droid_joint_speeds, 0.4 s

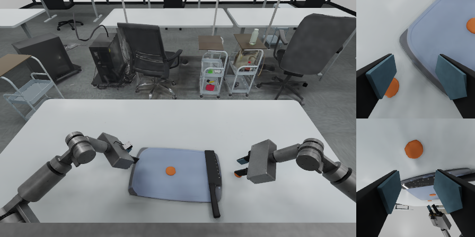R joints 124 -66 43 94 52 -72 -23, 412 -260 66, 21 48 -85, -92 39 0, 48. L joints -106 -83 132 -101 -18 78 5, 473 211 61, 33 -38 -87, -77 -64 -1, 59. Torso joints 18. Base. Camera 71 0 729, 69 0 -73, 0 -100 0

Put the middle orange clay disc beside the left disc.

[-0.13, -0.09, -0.02, 0.28, -0.43, -0.10, 0.62, 0.41, 0.01, -0.11, 0.10, -0.02, 0.13, 0.06, -0.10, 0.28, 0.000, 0.000, 0.000, 0.000]
